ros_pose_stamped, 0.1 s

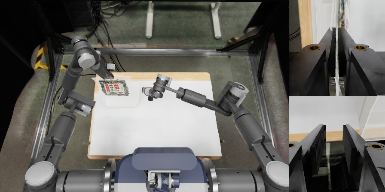R 557 27 139, 50 10 -86, 0 99 12, 21. L 505 214 387, 14 -18 -97, -99 0 -14, 2. Camera -47 39 1350, 42 1 -91, 0 -100 -1
right_pose: {position: {x: 0.5571, y: 0.0270, z: 0.1393}, orientation: {x: 0.016, y: 0.964, z: 0.057, w: 0.260}}
right_gripper: {position: 0.0206}
left_pose: {position: {x: 0.5054, y: 0.2143, z: 0.3867}, orientation: {x: 0.698, y: -0.707, z: 0.114, w: 0.012}}
left_gripper: {position: 0.0024}

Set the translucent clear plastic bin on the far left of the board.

right_pose: {position: {x: 0.5558, y: 0.0131, z: 0.1420}, orientation: {x: 0.018, y: 0.964, z: 0.055, w: 0.260}}
right_gripper: {position: 0.0220}
left_pose: {position: {x: 0.4982, y: 0.2072, z: 0.3787}, orientation: {x: 0.699, y: -0.706, z: 0.108, w: 0.017}}
left_gripper: {position: 0.0000}
